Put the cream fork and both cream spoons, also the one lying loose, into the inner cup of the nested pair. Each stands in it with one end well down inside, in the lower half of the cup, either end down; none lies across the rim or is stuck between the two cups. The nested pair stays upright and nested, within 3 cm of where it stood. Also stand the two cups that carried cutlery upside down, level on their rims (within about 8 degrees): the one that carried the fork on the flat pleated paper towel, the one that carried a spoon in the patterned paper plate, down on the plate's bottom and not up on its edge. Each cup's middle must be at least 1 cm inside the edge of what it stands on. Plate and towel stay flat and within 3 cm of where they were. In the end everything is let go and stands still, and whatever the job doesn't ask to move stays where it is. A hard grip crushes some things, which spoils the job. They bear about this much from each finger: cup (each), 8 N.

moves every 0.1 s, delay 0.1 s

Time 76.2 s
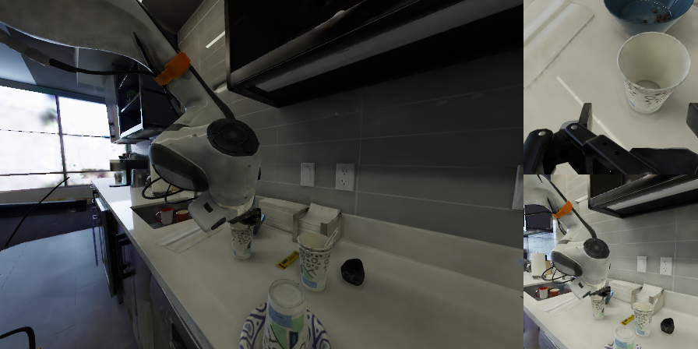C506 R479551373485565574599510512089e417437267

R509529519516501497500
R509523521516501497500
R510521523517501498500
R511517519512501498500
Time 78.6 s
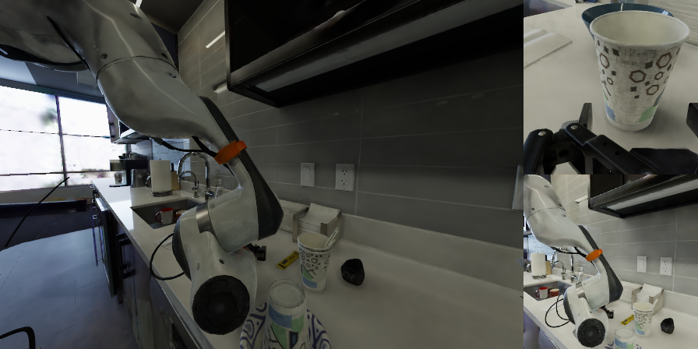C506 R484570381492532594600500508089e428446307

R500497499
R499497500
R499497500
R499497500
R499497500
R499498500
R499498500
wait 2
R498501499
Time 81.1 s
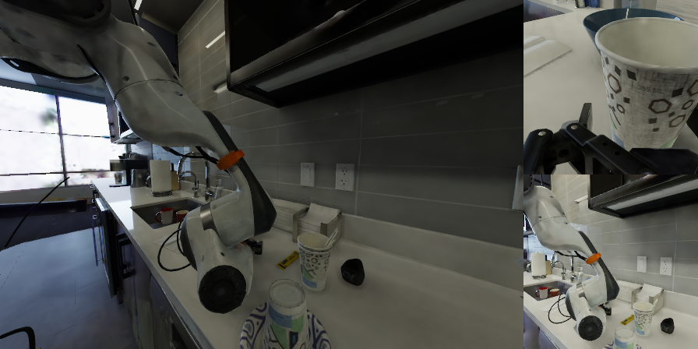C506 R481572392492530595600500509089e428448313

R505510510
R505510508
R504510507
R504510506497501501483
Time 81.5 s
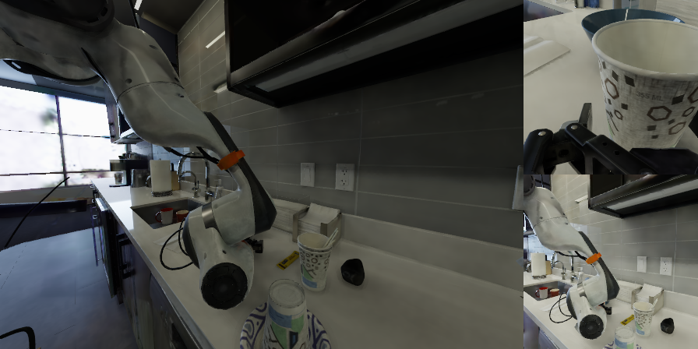C506 R482572393492530595600499509089e428449314

R504510506497501501483
R503509506498500501487
R502507505
R502505503
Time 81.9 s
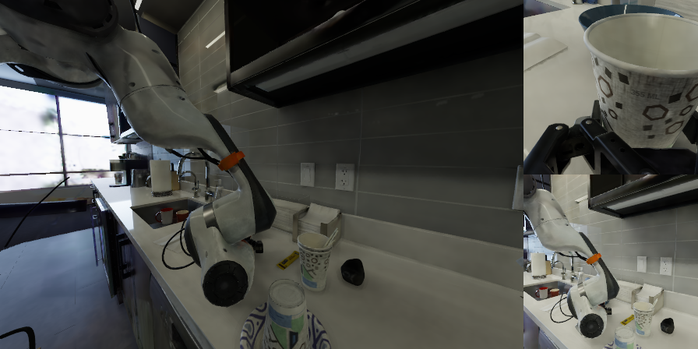C506 R482574394493532594600499508072e428450315

R501502501
hold
R500497499
R499497499
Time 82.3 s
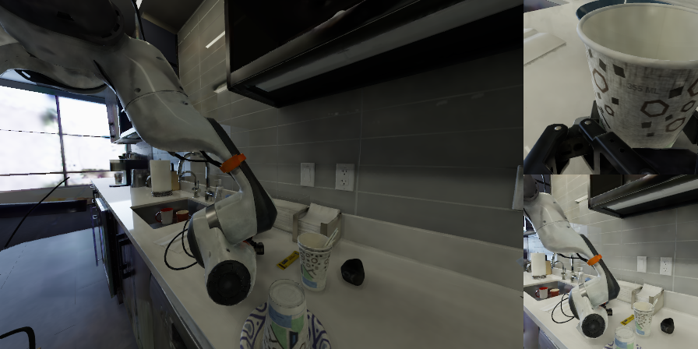C506 R483576395492533594600500508073e428451317

R499497499
R499497499
R499497499
R499472499509500501500
R499448499517500501500
R487449505515497497500
R475459509510494493500
R461472514506490489500
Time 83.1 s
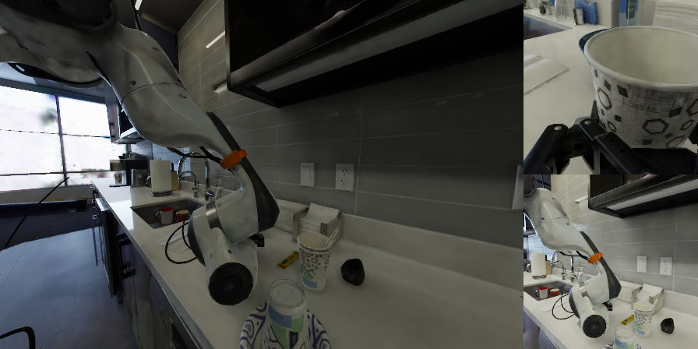C506 R483568397491524597600500509073e428449315

R452481519503487487500
R448488520501486486500
R449491520500486485500
R451492519500486485500
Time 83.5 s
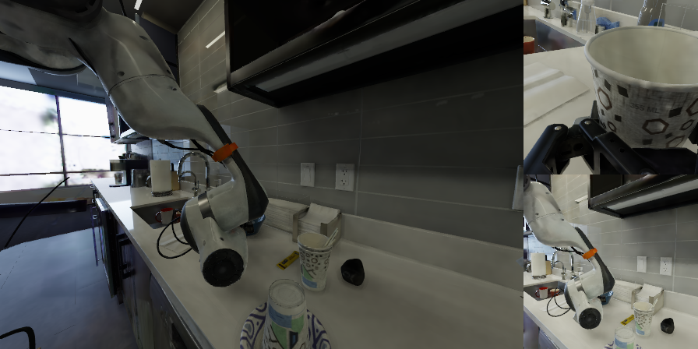C506 R471560405484518597598489519073e425446311

R452492518501486485500
R453492518501486484500
R455492518502486484500
R455492519502486484500
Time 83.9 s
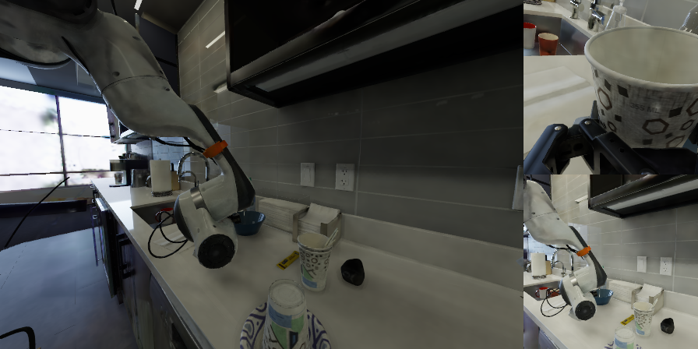C506 R459558411475518595594479528073e422445310

R456492520503486484500
R457492521504486484500
R457493522504486485500
R457494522505486485500
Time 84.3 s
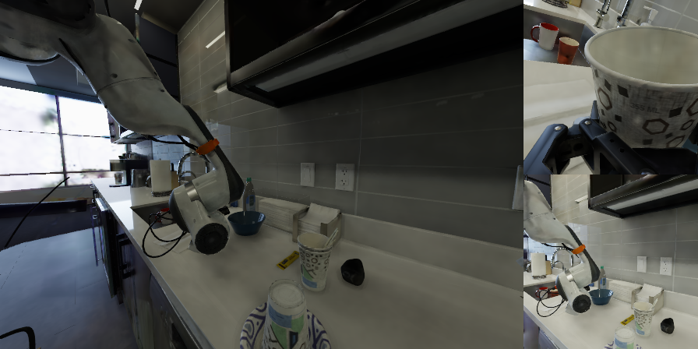C506 R446555418466517593586466538073e419445310

R457494522505486485500
R458496522506487484500
R458497523507487484500
R471501516504490488500
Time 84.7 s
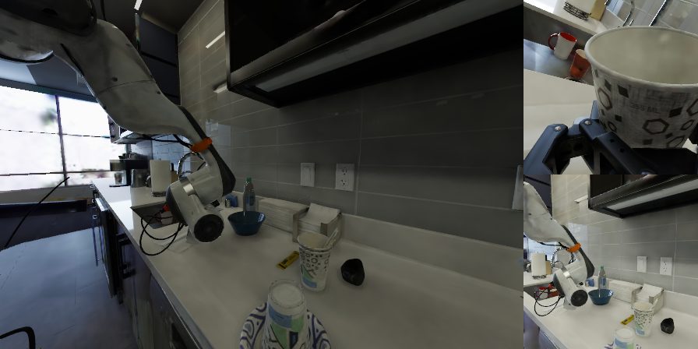C506 R431551425456514589576453545073e417445311

R474503515504491489500
R477505514504492489500
R477505514505492489500
R482505511503494492500
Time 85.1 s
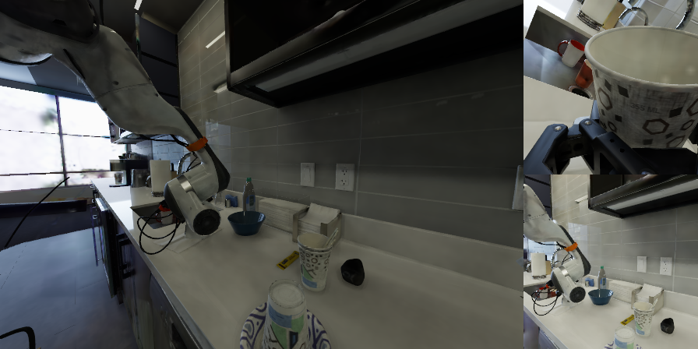C506 R423549430450512586568444547073e415445313

R484505510503494493500
R487505509503495493500
R487505508504495493500
R488505507503496494500
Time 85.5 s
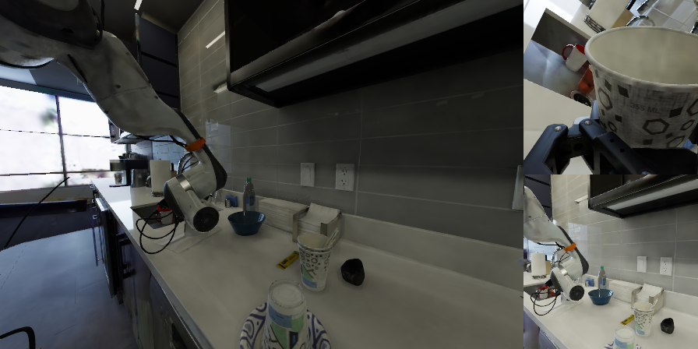C506 R418549433447512584564440548073e414446314

R488505507503496494500
R489504507503496495500
R490504507503496495500
R490504507503497495500
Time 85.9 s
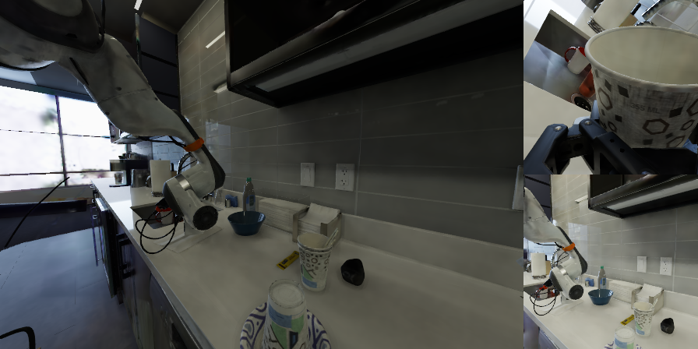C506 R415548434445512583561437549073e414446315

R492504505503497496500
R495505503502498496500
R497505502502498497500
R498505501502499497500
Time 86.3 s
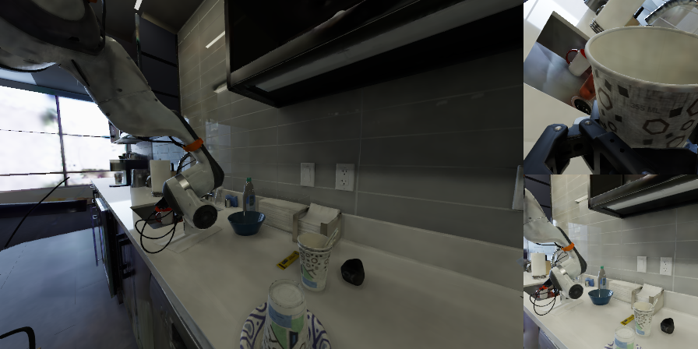C506 R413548435444511582559436549073e413447316

R498505501502499497500
R498504501502499497500
R498504501
R499502501
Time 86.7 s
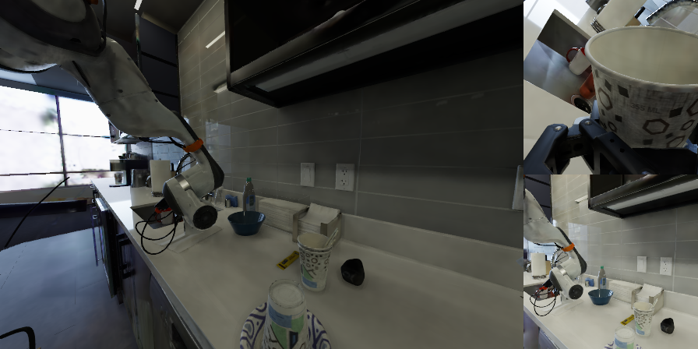C506 R413549435444512582557434549073e413447316

hold
hold
hold
hold
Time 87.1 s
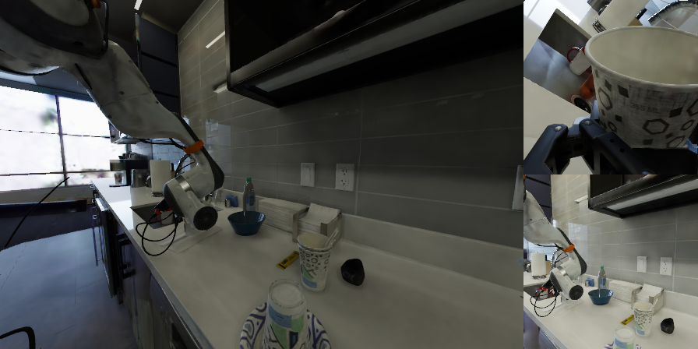C506 R413550436444512582556433548073e413448317

hold
R500499500512497482500
R500499500525495462500
R500500500534493447500
R501500499539492440500
R501501499540492439500
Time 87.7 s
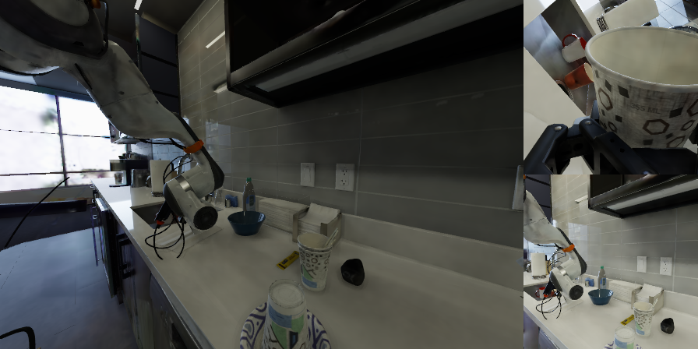C506 R413549436444511582526409531073e413448317

R501501499530494454500
R501501499530494453500
R501501499533493448500
R501500499538492441500
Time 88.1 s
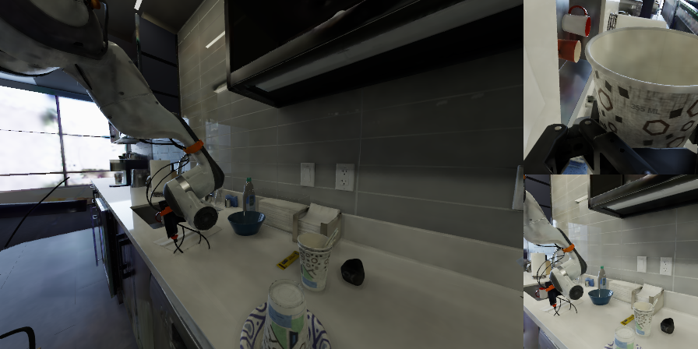C506 R413549436444512582475403496073e413448318

R501500499541492438500
R501500499542491436500
R501501499541492437500
R501501500530494453500
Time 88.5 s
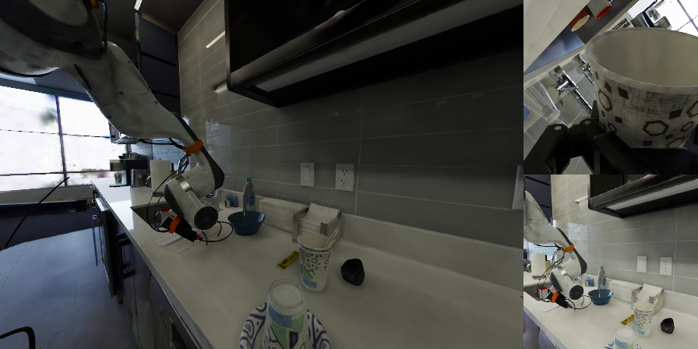C506 R413549436444511582428444458073e412448318

R501501500531494452500
R501511501520495466500
R501519502512497477500
R501524503504498488500
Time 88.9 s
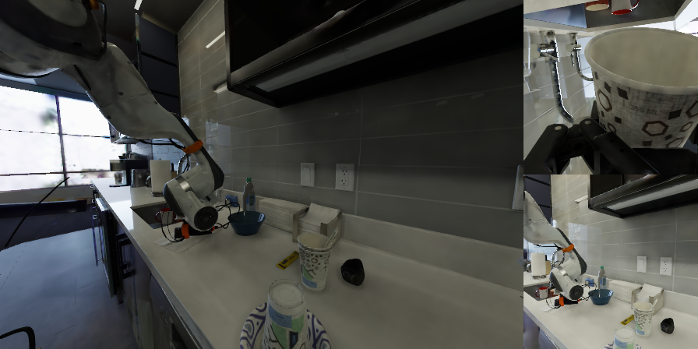C506 R413549436444512582417492445073e412448318

R500520503501499493500
R500518503500499496500
R500515502
R501513502
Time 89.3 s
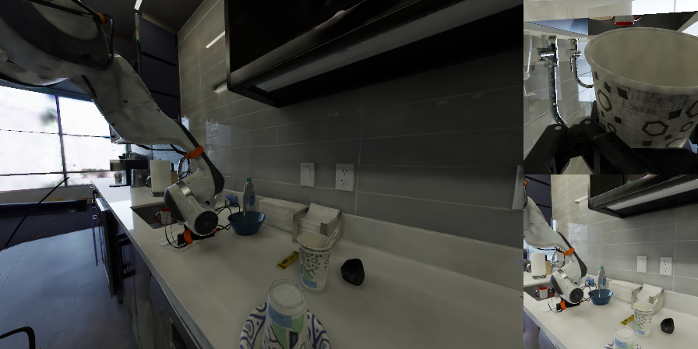C506 R413555436444514582417499444073e411450322

R501513501
R501512501
R501511501e494507511
R501511501e493507510
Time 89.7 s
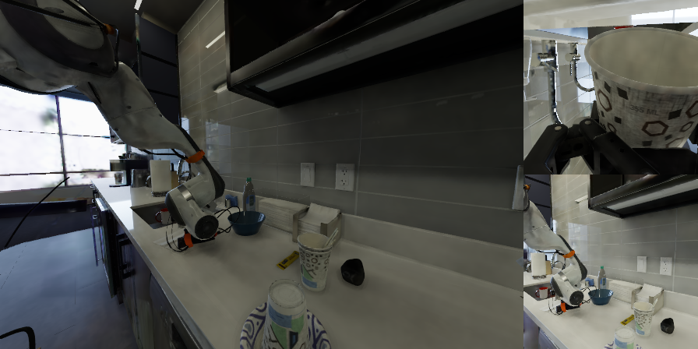C506 R412559436444515582417499444073e411452324

R501509501
R501507501
R502503501
R502501501
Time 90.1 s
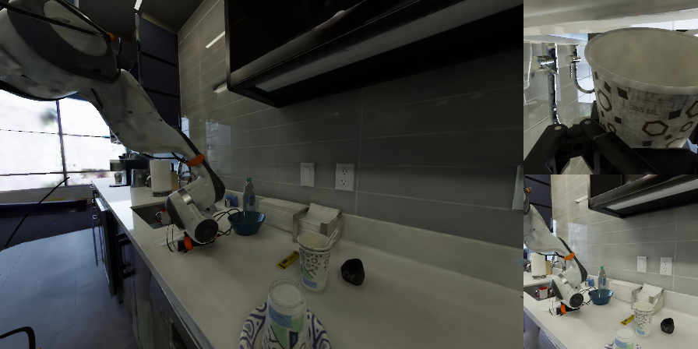C506 R412561437444515582417499444073e410454327

R502500500
hold
hold
hold
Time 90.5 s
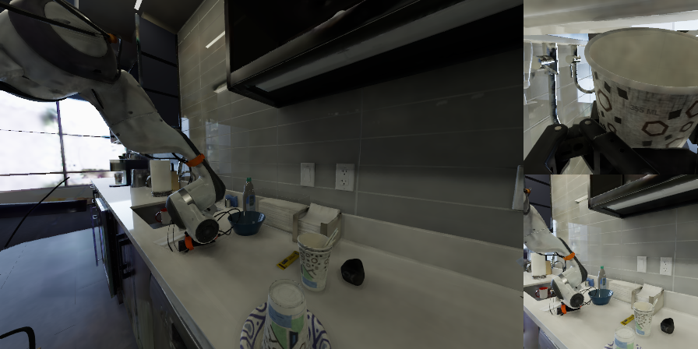C506 R413561437444515582417500444073e409454327

R500500500500500499516
R500500500500500500516
R500500500500500500513
R500500500500500500505
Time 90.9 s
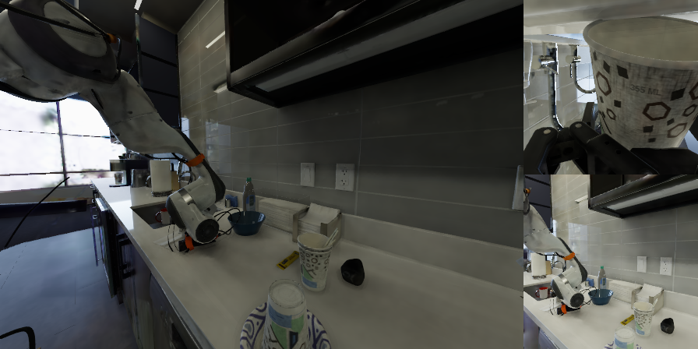C506 R413562437444515582417500443086e409454327

hold
hold
hold
hold
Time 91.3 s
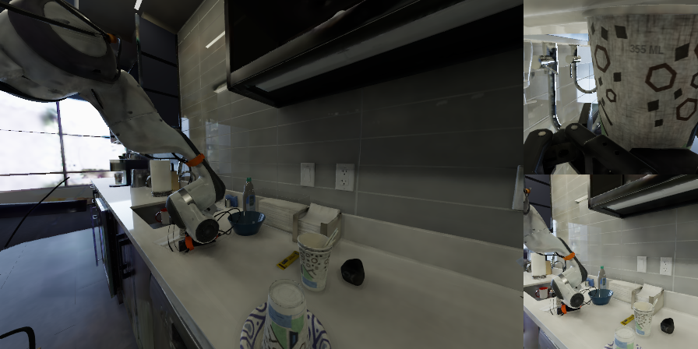C506 R413562437444515582417500443089e409454327

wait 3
R507497489
R515493478
R520489467
R522486458
R521480454
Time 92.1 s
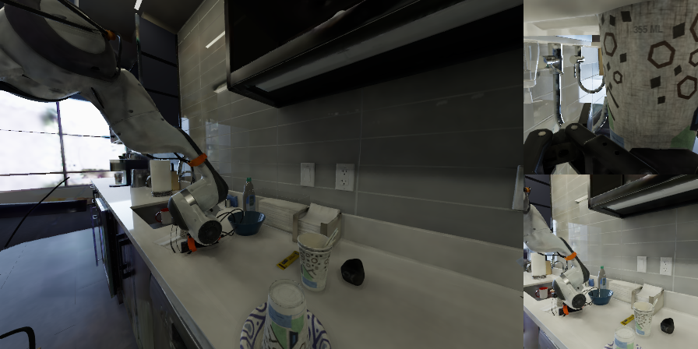C506 R417562434445515582417501444089e410453326

R520476452
R511479463
R506471469
R502464473
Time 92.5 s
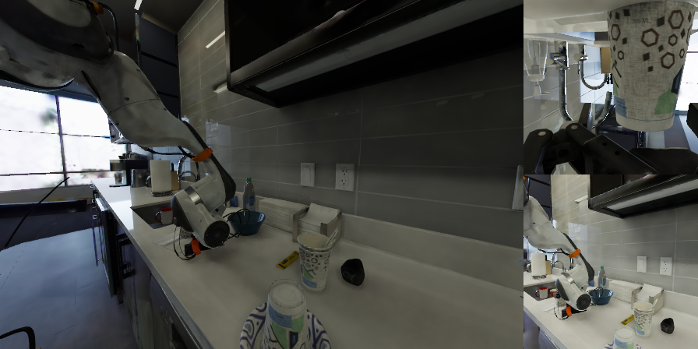C506 R425559425446516582417501445089e413450321

R499456479
R499450483
R498461486
R497475488497500501500
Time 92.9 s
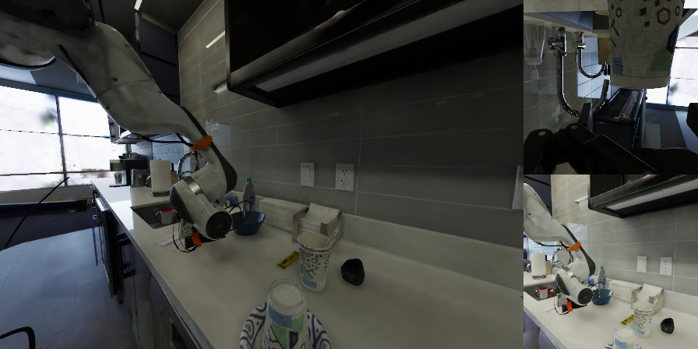C506 R426547421445513582417503444089e415445312

R496488488496500501500
R495497489496500501500
R495501490495499501500
R496501491496499500500
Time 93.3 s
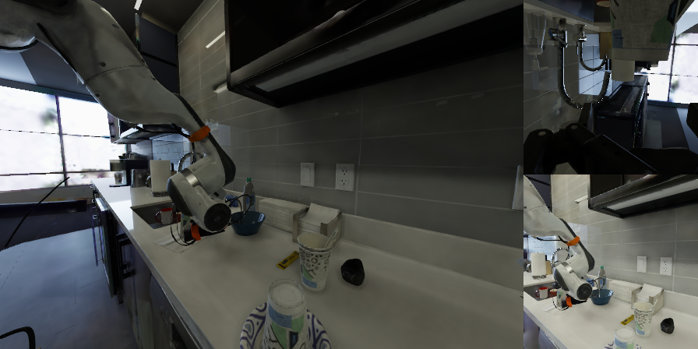C506 R426543420445512583417502444089e416442306

R497498493497499500500
R498496496
R499497498
hold
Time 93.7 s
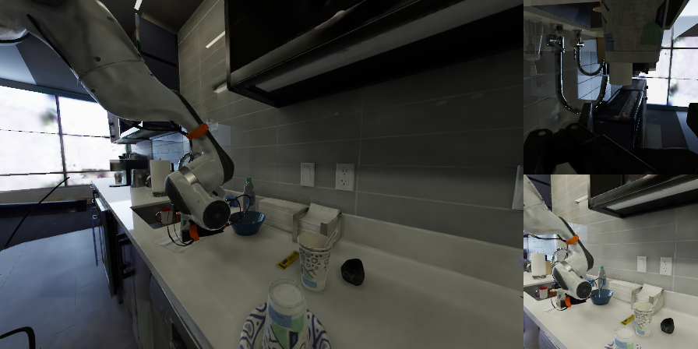C506 R426543418444515582417501444089e416441304

hold
R500502501
R500502501
R500502501
R500502501
R500502501
R500502501
R500502501
R500502501
R500502501
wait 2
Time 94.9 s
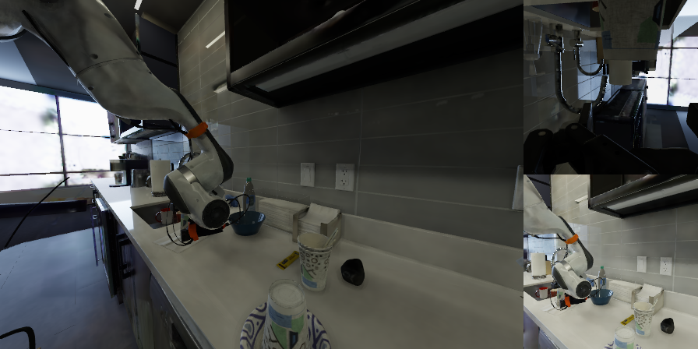C506 R425543418444515582417500444089e416441303

hold
hold
R501499502
R501499502
R501499502
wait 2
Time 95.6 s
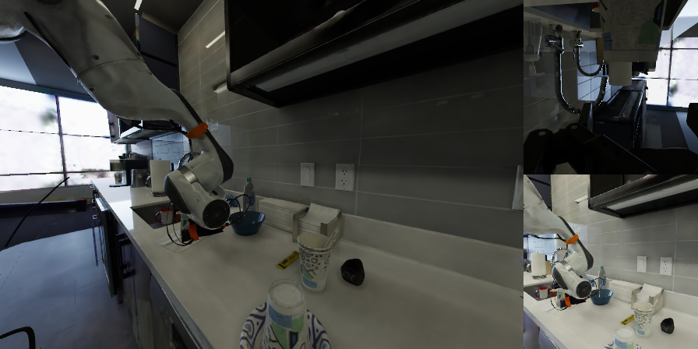C506 R425543418444515582417500444089e416441303

done
